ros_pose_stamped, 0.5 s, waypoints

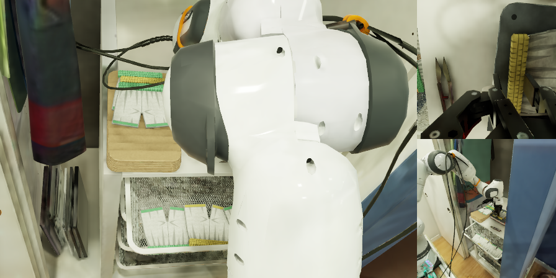R 633 -80 66, -1 -2 -100, 100 9 -2, 33. Camera -10 184 885, 55 -22 -81, -9 -98 20
pose: {position: {x: 0.6328, y: -0.0801, z: 0.0665}, orientation: {x: 0.674, y: 0.739, z: -0.013, w: 0.002}}
gripper: {position: 0.0331}

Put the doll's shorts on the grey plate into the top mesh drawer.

pose: {position: {x: 0.6401, y: -0.0774, z: 0.0630}, orientation: {x: 0.677, y: 0.736, z: 0.001, w: -0.004}}
gripper: {position: 0.0327}
